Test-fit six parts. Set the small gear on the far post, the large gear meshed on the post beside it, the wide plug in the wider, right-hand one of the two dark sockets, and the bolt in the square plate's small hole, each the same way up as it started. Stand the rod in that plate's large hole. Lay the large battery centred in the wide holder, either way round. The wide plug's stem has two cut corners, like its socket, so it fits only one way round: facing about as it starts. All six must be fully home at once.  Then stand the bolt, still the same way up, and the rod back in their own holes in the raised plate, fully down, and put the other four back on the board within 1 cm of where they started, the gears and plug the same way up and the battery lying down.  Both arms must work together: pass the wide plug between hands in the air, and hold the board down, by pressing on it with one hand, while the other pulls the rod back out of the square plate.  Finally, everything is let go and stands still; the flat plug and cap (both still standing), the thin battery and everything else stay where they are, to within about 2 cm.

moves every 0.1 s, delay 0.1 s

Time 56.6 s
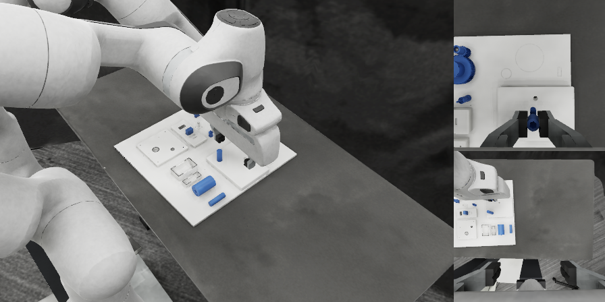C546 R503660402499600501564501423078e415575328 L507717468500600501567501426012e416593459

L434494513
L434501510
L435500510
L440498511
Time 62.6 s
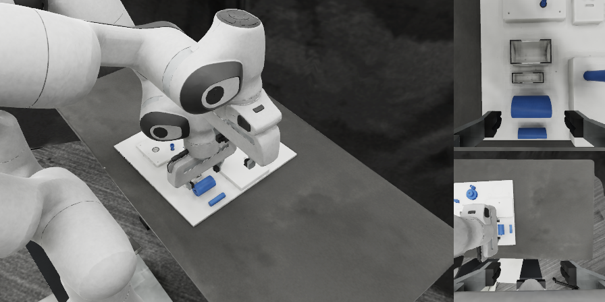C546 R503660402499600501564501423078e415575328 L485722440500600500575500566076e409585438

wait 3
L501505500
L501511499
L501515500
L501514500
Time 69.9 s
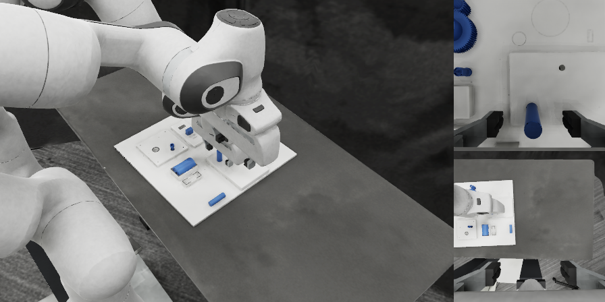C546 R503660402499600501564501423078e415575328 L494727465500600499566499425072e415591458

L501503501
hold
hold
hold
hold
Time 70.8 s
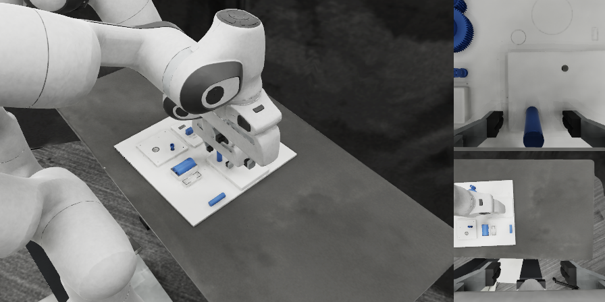C546 R503660402499600501564501423078e415575328 L494728465500600499566499425072e416592458

R500500500500500500460 L499500501500500500460
R500500500500500500460 L499500500500500500460
R500500500500500500460 L500500500500500500465
R500500500500500500479 L500500500500500500485
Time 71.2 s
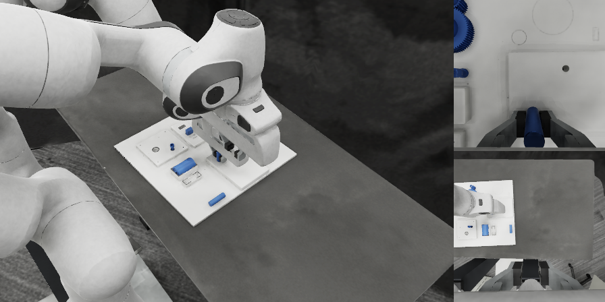C546 R503660402499600501564501423010e415575328 L494728465500600500566499425015e416592458

L500500500500500500485
R500507505500497500500 L500500500500500500486
R499514510500493500500
R499529521500483500500 L499494500
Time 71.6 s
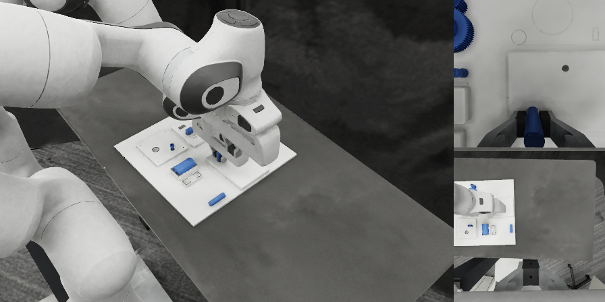C546 R503662403498600501566501425000e417574329 L494728465500600500566499425015e416592458

R499539528500474500500 L499489500
R499545532501467499500 L498480500
R500545532501462499500 L498476499
R499542530501460499500 L482478503
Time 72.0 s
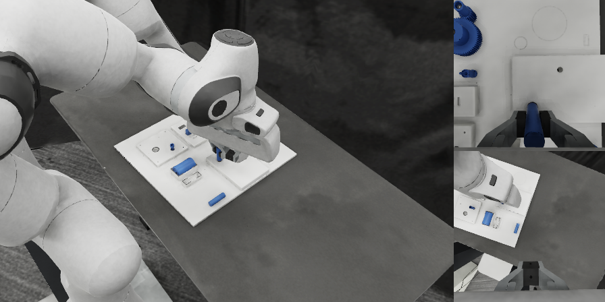C546 R502677415499600500591501460000e431569339 L494723465501600500566500425015e413589457

R500541529500460500500 L467483507
R500541529501461500500 L450493512
R501541530501461500500 L447498512
R499544532501462500500 L443501511
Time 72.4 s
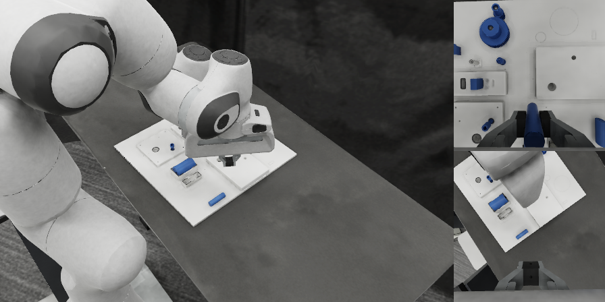C546 R500695427500600500598501519000e446569356 L480717469500600500567500425015e403581457

R498547533501462500500 L443500512
R497551529501471500500 L447498513
R495553524501481500500 L452499512
R496547516500491500500 L464509508
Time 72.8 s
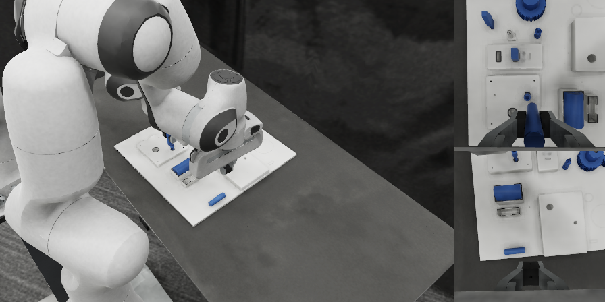C546 R499715438500600500578500563000e458575378 L457717474500600500567500425015e393576457

R496540510 L472518506
R499526504 L487521503
R499517503 L497518502
R500507502 L503507501
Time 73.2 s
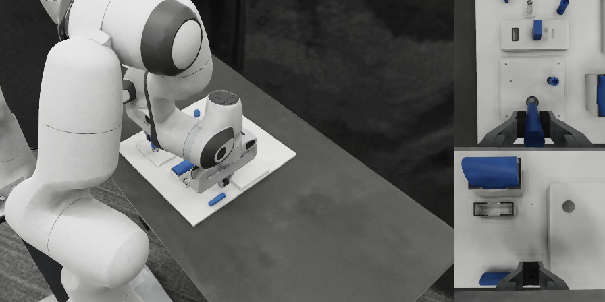C546 R497730441499600500575501567000e465584391 L447724476500600499567499425015e393576459

R501502501 L502502500
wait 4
L500501500
L500503501
L500504501
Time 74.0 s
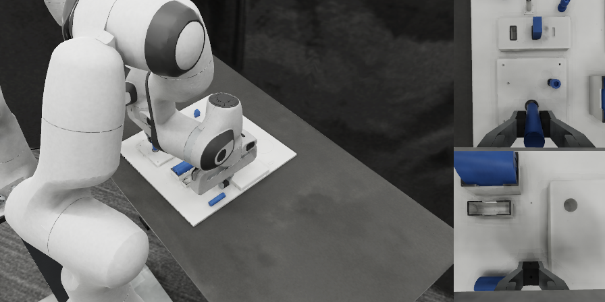C546 R497731442500600500575500566000e466585392 L447725477500600499566499425015e395578460

L500505500
L501507500
L501508500
L500507500
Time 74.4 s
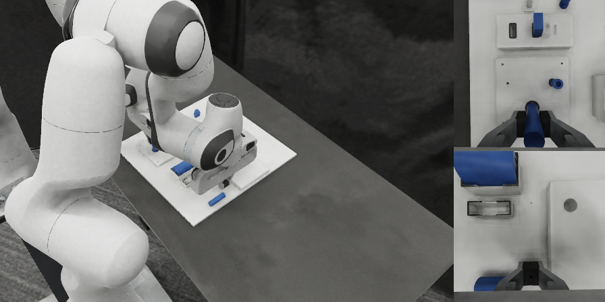C546 R497731442500600500575500566000e466585392 L447727477500600500566499425015e396578460

L500505500
L500504500
L500503500
L500503500
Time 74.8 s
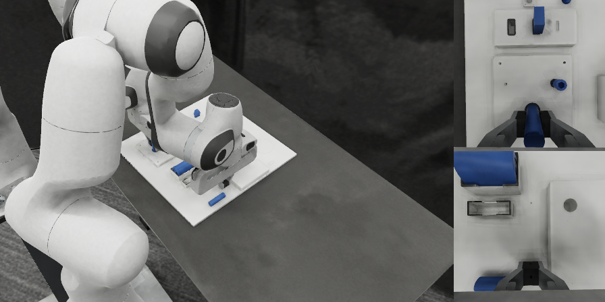C546 R497731442500600500575500566000e466585392 L447728477500600500566499425015e398579461

L500502500
L500502500
L500502500
L500502500
L500502500
hold
L500501500500500500521
L500499500500500500521
L500499500500500500521
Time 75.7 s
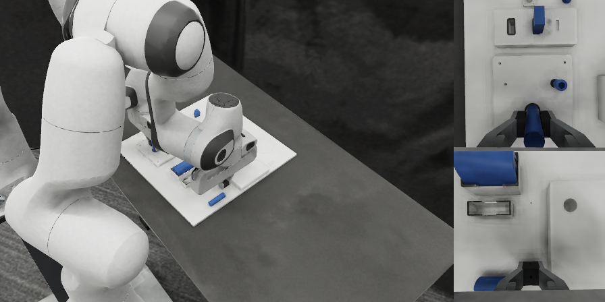C546 R497731442500600500575500566000e466585392 L447728477500600500566499425025e398580461

hold
hold
hold
hold
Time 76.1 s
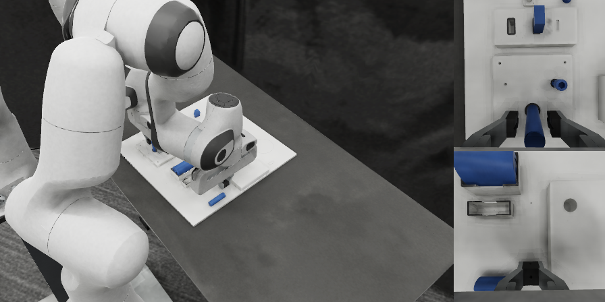C546 R497731442500600500575500567000e466585392 L447728477500600500566499425035e398580461

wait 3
R499502500
R499506501
R500507501
R501507501
R501506501
R500505501
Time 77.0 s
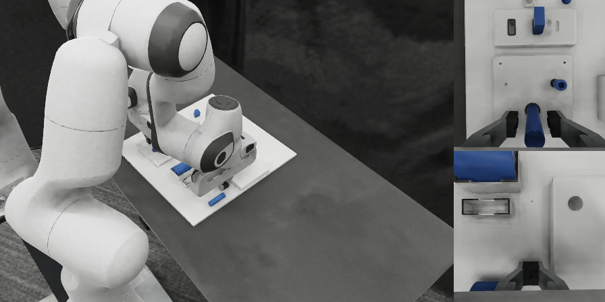C546 R497733442499600500575500567000e467586393 L447728477500600500566499425035e398579461

R500505501
R500505501
R500506501
R500506501
R500505501
R500505501
R500504501
R500504501
R500504501
R500504501
R500503501
R500503501
R500503501 L500500500500500500466
R500503501 L500500500500500500466
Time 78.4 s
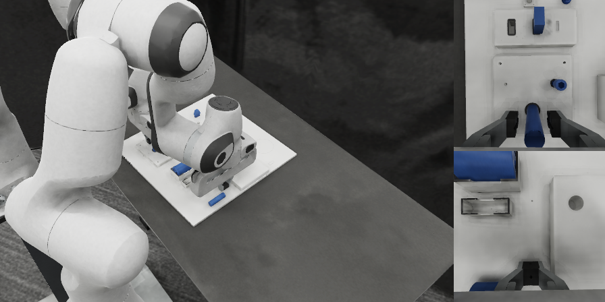C546 R497733442500600500575500567000e467586393 L447728477500600500566499425027e398579461

R500503501 L499493500500500500480
R500504501 L499486500500500500486
R500505501 L499480500500500500486
R500506501 L499480500500500500486
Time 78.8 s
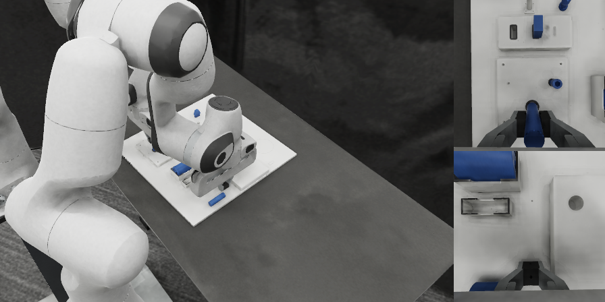C546 R497733442500600500575500567000e467586393 L447724477501600500567499425015e395577460

R500506501 L499490500
R500506501 L499497499
R500506501 L500502499
R500505501 L501502500
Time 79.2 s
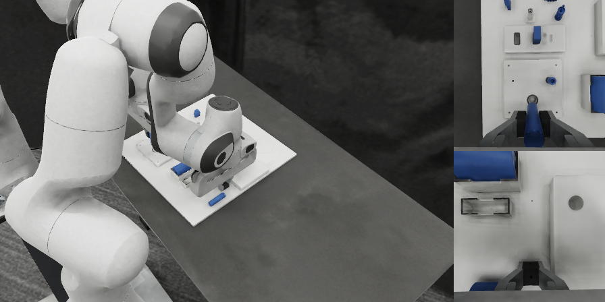C546 R497733442500600500575500567000e467586393 L447720476500600500566500425015e389575457

R500505501 L501501501
R500504501 L501501501
R500504501
R500503501
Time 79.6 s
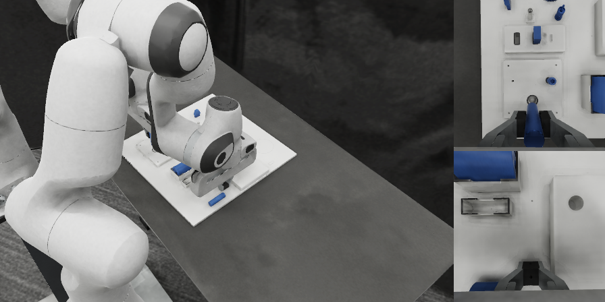C546 R497733442500600500575500567000e467586393 L447720477501600500567499425015e389575457

R500503501
R500503501
R500503501
R500494501 L504494499
R500485501 L507487498
R507470498503500503500 L520487494
R512462494506500505500 L529493491
R530470493511500510500 L545500488
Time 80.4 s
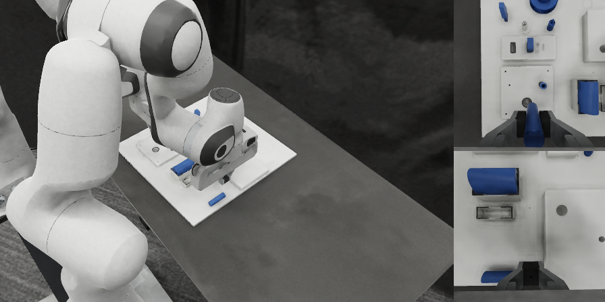C546 R499725442498600503575500566000e466582387 L452716475501600500566499425015e389574456

R539481498514500513500 L553502487
R551489506519500518500 L558500486
R557489508523500520500 L557500486
R559488508524499521500 L551500488
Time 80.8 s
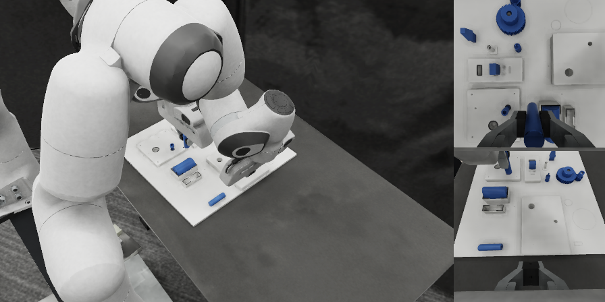C546 R516716441478594525575500566000e476581374 L474717470501600499566499425015e399579457

R558490507523499520500 L547500490
R549492508517500515500 L536506492
R543492508513500511500 L529514493
R526495505506499506500 L514518497
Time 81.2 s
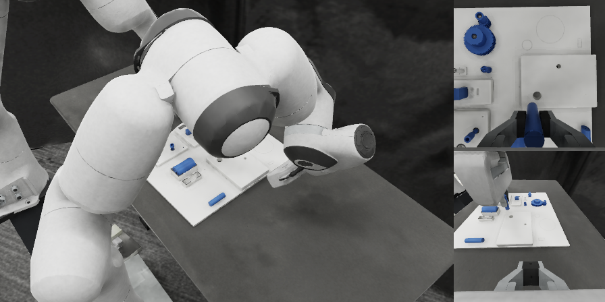C546 R539711443457575550575499566000e494590365 L492718465501600499566499425015e409586457

R518497503503499504500 L506515500
R508501500 L500506501
R502502501
hold
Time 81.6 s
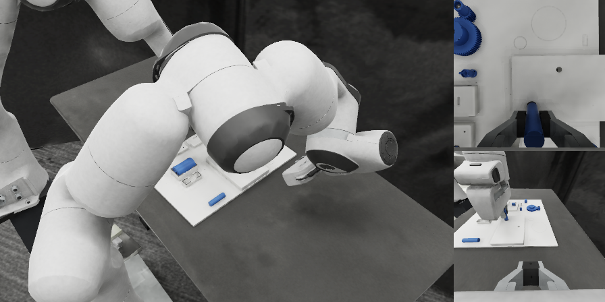C546 R546710444453570554575499566000e498594363 L494724465501600499566499425015e414590458

R500502500
hold
R500502499
hold
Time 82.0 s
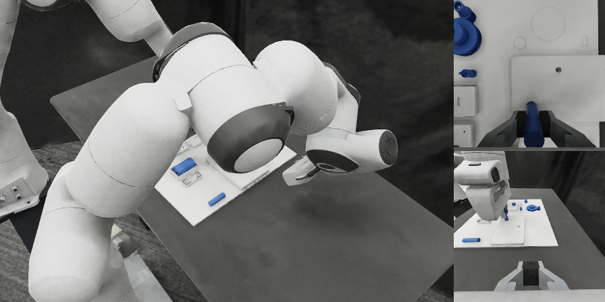C546 R545710444453570554575500566000e498594363 L494724465501600499566499425015e414590458

hold
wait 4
L499501500
L499503501
L500504501
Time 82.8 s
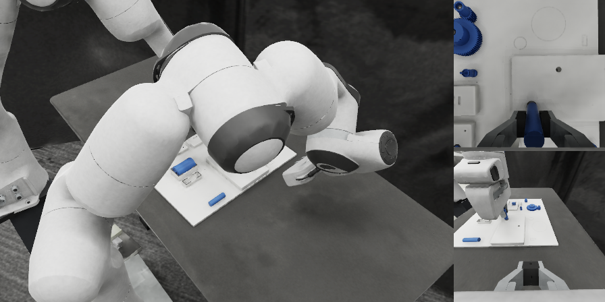C546 R546710444453570553575500566000e499594363 L494724465500600500567500425015e414590458

L501504500
L501507500
L502508500
L501509500
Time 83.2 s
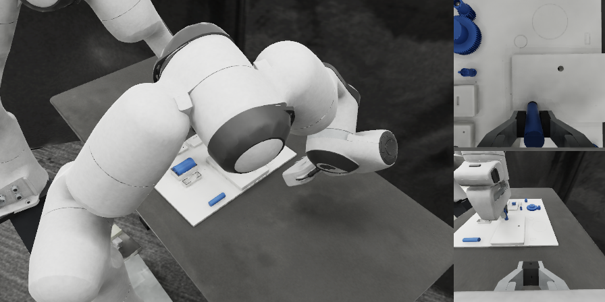C546 R546710444453570553575500566000e499594363 L494725465500600500566500425015e414590458

L500509500
L501506500
L501505500
L501506500
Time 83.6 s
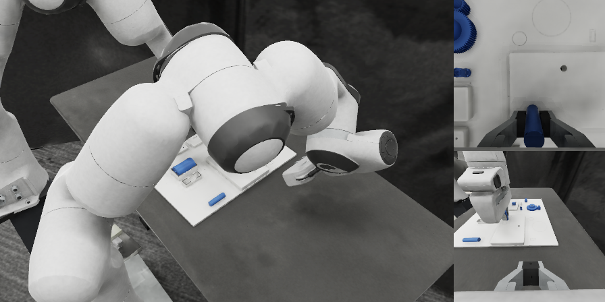C546 R546710444453570553575500566000e499594363 L494727465500600500567500425015e416592458

L501504500
hold
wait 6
L500501500500500500517
L500500500500500500517
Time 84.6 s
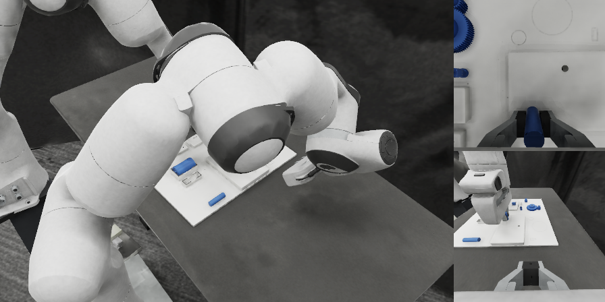C546 R546710444453570553575500566000e499594363 L494728465500600500567499425015e416592458

L500491500500500500517
L500482500
L498471502
L495468502499500502500
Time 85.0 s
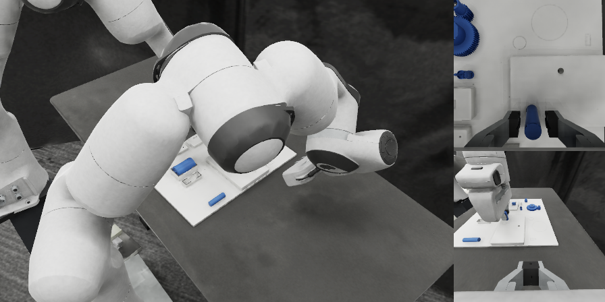C546 R546710444453570553575500566000e499594363 L495724465501600500567500425030e414590458

L488479513497500503500
L483491522495500505500
L473500536492500507500
L469499542490501510500
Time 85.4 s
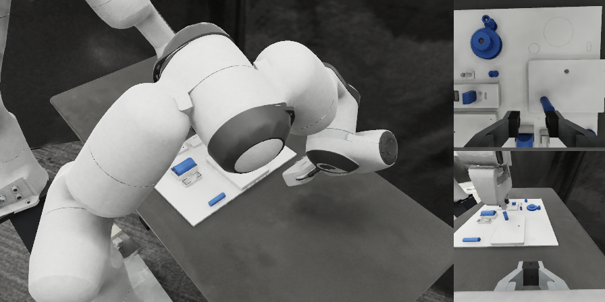C546 R546710444453570553575500566000e499594363 L489717472495600496567500426030e408586460

L469496544489501511500
L471496542490500511500
L477506532491500509500
L481516526493501507500
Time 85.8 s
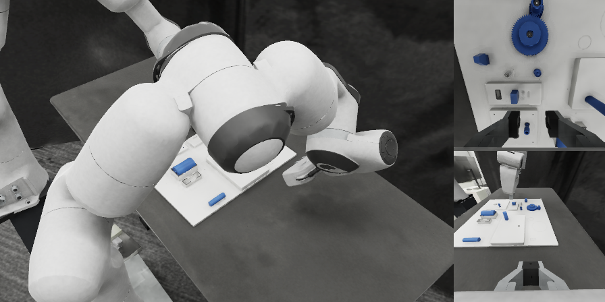C546 R546710444453570553575500566000e499594363 L476717491480596483567501426030e405586469

L491525513495501504500
L498526504497500502500
L502518498
L502511499
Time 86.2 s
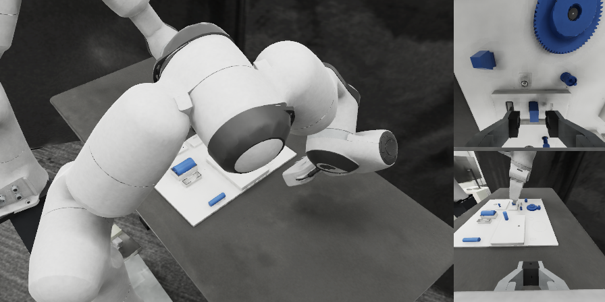C546 R546710444453570553575500566000e499594363 L472727496474594477566500425030e409592474

L501503501
L501502500
hold
hold
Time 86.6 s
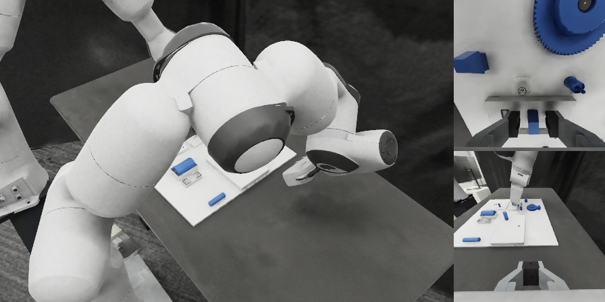C546 R546710444453570553575500566000e499594363 L472729496474594477567500425030e411594475

hold
hold
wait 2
R500500500500500500526 L500499500500500500470
R500500500500500500526 L500500500500500500470
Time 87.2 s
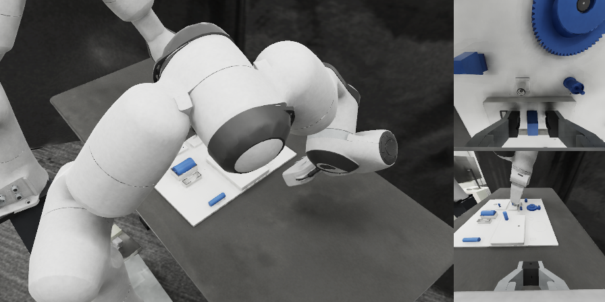C546 R546710444453570553575500566002e499594363 L472729496475594477566500425023e411594475

R500500500500500500521 L499495500500500500484
L499489500500500500490
L499477500500500500490
L499470500500500500490
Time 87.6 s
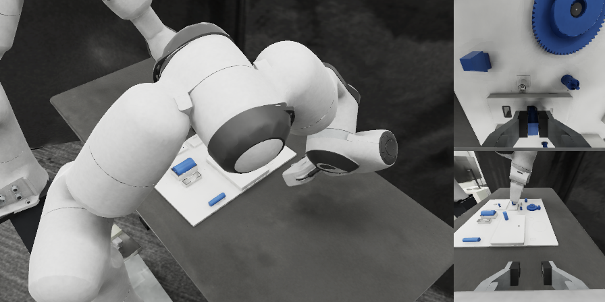C546 R546710444453570553575500566026e499594363 L472726496475594477566500425011e409592474

L515465491500482500490
L531463483500465500490
R496498507 L547476475499460500490
R492497514 L552491472499461501490
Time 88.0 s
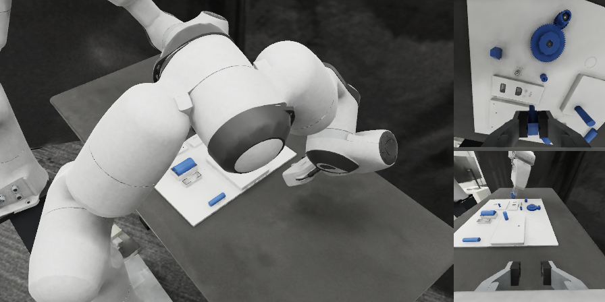C546 R545710444453570553575500566026e498594364 L481712491484594470588500452011e406587470

R486495523 L553503472499460500490
R483494527 L553505475500459500490
R482497526 L552500475500459500490
R483501525 L554500474500460500490
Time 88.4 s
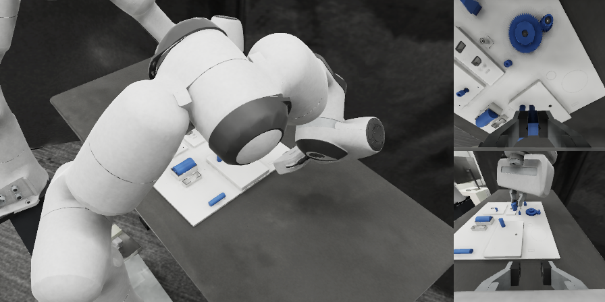C546 R540708453452570553574500567026e497594367 L502711480503594465599500511011e412591467

R488506517 L553502475501465500490
R492508511 L550503476501469500490
R498505504 L540501483500478500490
L531501487500485500490
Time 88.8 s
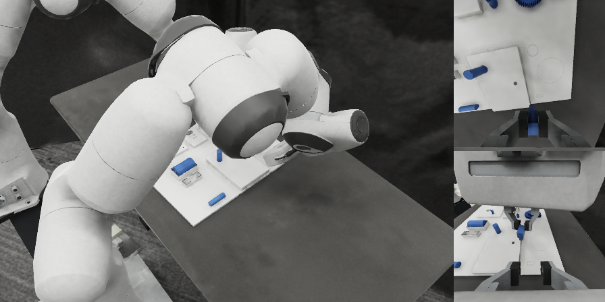C546 R535711460453571553575500566026e497595370 L523711469520594471582500557011e419597461

R501498501 L517507496500491500490
L509511498501495500490
L503509500
L502503501
